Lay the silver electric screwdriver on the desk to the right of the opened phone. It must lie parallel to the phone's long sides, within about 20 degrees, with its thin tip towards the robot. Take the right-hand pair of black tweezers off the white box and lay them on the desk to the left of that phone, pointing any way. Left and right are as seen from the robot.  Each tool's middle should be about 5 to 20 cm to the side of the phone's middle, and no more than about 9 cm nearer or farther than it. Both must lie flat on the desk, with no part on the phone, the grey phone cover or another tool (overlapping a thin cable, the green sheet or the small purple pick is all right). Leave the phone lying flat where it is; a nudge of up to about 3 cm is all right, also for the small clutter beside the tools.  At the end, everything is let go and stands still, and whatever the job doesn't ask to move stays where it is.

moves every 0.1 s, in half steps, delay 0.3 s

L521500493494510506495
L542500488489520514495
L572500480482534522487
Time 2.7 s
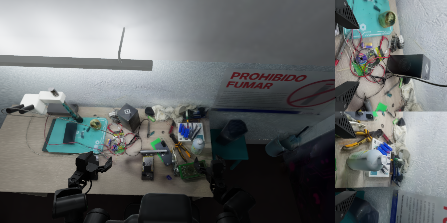C561 R560761326491559581599499512108e594741201 L415767330521560577596501473108e410746204

L592500474478542526489
L603496474478546529482
L607496473476548530486
L607496484481554529481
L559494499488528521487
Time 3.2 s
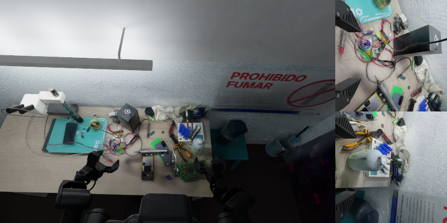C561 R560761326491559581599499512108e594741201 L435768323528579555581512442091e393738219

L551494508485524527492e441372685
L577492516476534533487e479348744
L598486525470550543489e525318791
L594486547466558553482e576290804
L586490566463566564487e624248801
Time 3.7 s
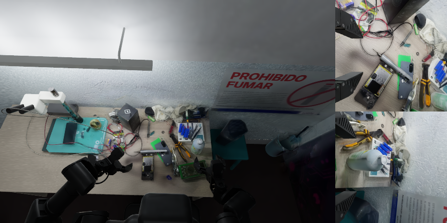C561 R560761326491559581599499512108e594741201 L454769321531587539561513422074e381725249

L569492589463568573484e659230776
L547496610466572581489e691210746
L509496620475564584489e690214698
L474496628482554582493e685234648
L438492621493536574495e644282595
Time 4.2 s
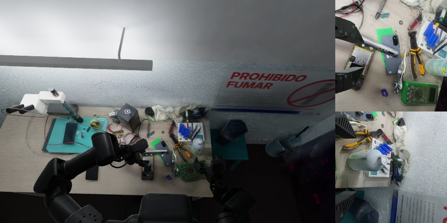C561 R560761326491559581599499512108e594741201 L482768324534593512530502405051e392707284

L418488605502518558500e597342549
L432484573506504534500e544412515
L472494526503498511500
L496502501
hold
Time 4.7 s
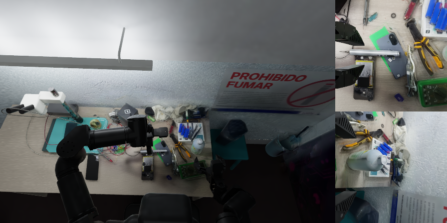C561 R560761326491559581599499512108e594741201 L479768340501600500506500400044e414678305

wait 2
L521522495500504500500
L542546494
L558576489499508499495
L559592491499508499495
L535590490
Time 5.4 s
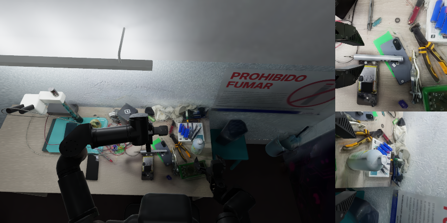C561 R560761326491559581599499512108e594741201 L484774340500600501504501400044e419680306

L513578493
L500552500
L500534497
L500516500
L499508499
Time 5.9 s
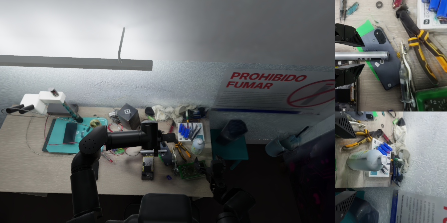C561 R560761326491559581599499512108e594741201 L490791338501600500501500400040e426689308

L500504500501500501470
L500502500500500500470
L500500500500500500477
L499500501500500500490
L499480504500498500490
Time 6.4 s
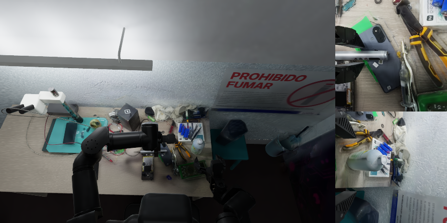C561 R560761326491559581599499512108e594741201 L491793338501600500501500400021e427691308

L497460509500498500490e500466503
L502446510e499458501
L500446508
L501468501
L503486503
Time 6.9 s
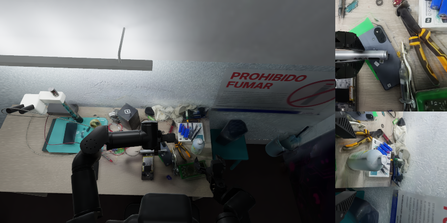C561 R560761326491559581599499512108e594741201 L490786339500600500502500400021e427688308

hold
hold
L501498493500490500490
L503498486500478500490
L508498474499464499490
L511498469499454499490
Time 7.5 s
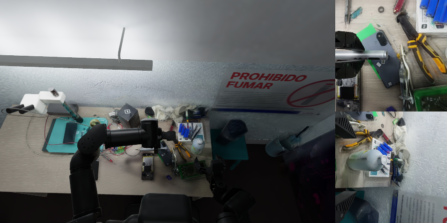C561 R560761326491559581599499512108e594741202 L490783338500600501507501400021e427688308

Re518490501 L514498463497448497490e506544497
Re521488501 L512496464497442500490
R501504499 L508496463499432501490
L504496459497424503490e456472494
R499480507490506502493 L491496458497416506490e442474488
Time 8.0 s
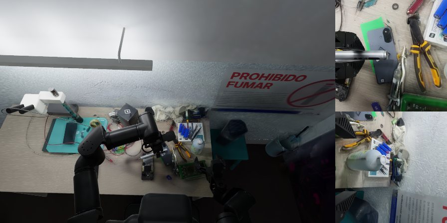C561 R561761327491558581599499512108e593743205 L493783330501600500540499408021e424694307

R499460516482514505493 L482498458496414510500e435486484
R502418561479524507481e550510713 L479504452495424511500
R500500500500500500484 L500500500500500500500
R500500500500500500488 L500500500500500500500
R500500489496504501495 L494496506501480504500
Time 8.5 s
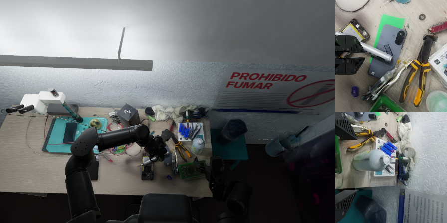C561 R559756328494565576600503505100e589748214 L494782323499600498584500445010e418693306

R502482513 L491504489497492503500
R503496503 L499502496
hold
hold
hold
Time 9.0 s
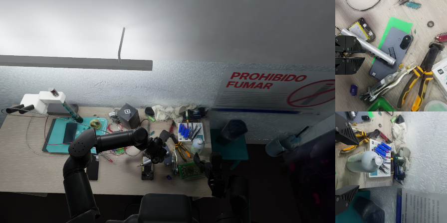C561 R558757328494565576600503506088e589749220 L493782323499600498584500445010e416693305

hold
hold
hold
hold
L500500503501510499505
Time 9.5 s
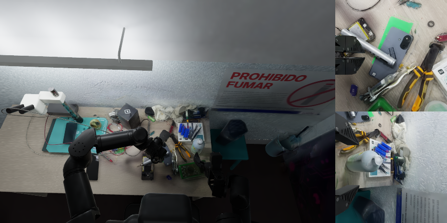C561 R559756328494565576600503505088e589749220 L493782322499600498583499444010e417693305

L499498507501520499505
L499496513503534500513
L499494518503542500511
L500496520501548499518
L499498521501550499514
L500510517501540499514
L502522516500528497509
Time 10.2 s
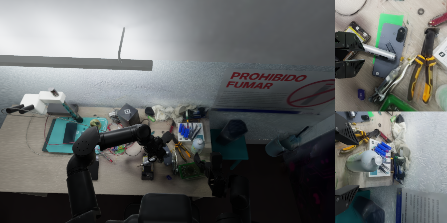C561 R559756328494565576600503505088e589749220 L492782326499600500557500418027e422693307

L503536506499514499505e511510500
L506542497e507498501
L497534500
L496526499
L500514497
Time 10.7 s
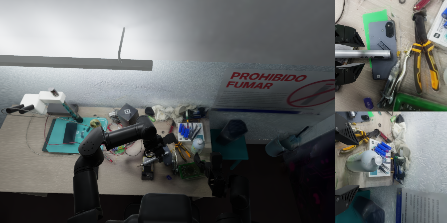C561 R559756328494565576600503505088e589749220 L493789328500600500542500409038e426696307

L499508499e501474504
L500502500500500500472e503466506
L494500506501500501472
L496500501500500500478
L497500500500500500490
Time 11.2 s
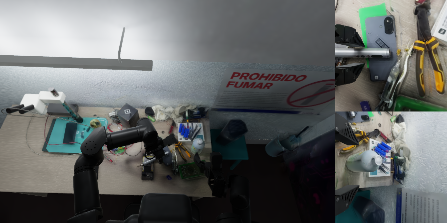C561 R559756328494565576600503505088e589749220 L493792328500600500542500409033e427695308

L499480501500500500490e501466504
L499460501500500500490e501450504
L499448507
L500450506
L499470504
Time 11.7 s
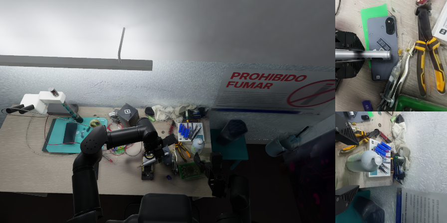C561 R559756328494565576600503505088e589749220 L493787328500600499542499409021e427689308

L500486506
hold
hold
hold
hold
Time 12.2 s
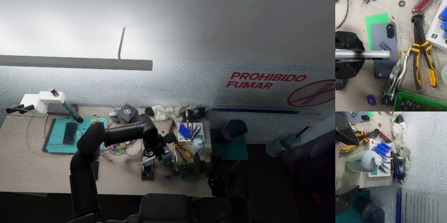C561 R559756328494565576600503505088e589749220 L493782328500600500542500409021e426684308

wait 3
L501500493500488500490
L503500486500476500490
Re535480490 L498504482501464501490
Re545474488 L500504475501456501490
R497506494 L497504466500450503490
R496502499 L498504462499446501490
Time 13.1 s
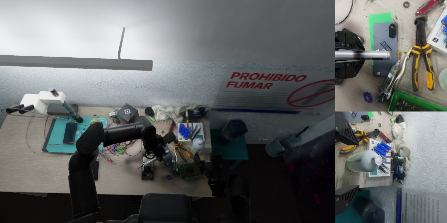C561 R559756329494565576600503504088e591748221 L494782325501600500557500418021e423684308

R496480513490508504494e542482560 L499504460499446501490
R499460527480514506494e577456619 L501504459500446500490
R501452568466522506483 L504508456500448500490
R503456595458528506486 L503510453497446500490e470546485
R510474613453534505477 L505516457497446500490e480554486
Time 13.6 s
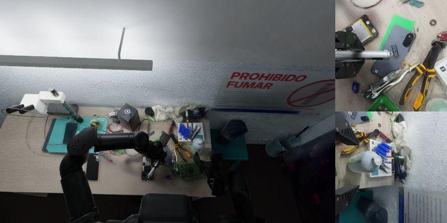C561 R558752332496573568600508498083e602737236 L494782317500600501591501459021e414688304

R522488624449540504483e526310681 L506522462499448499490
R526514634442546505476e475340670 L505526472499456499490
R532528645439552505483e429364665 L504526482497462500490
R533554624441552504478e409408637 L503530491499478501490
R531574591446550504485e397446606 L504534493500494500490
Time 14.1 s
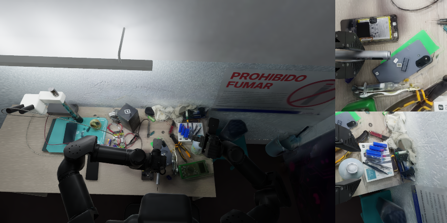C561 R553750351499592540597511478057e611713271 L495786310500600500600500501021e409696302

R528576546460538503485e423476562 L501532496
R526566514473528502491 L500526497
R524538501486516500495 L501514499
R521518498493510499500 L501506499
R523508500499508499500
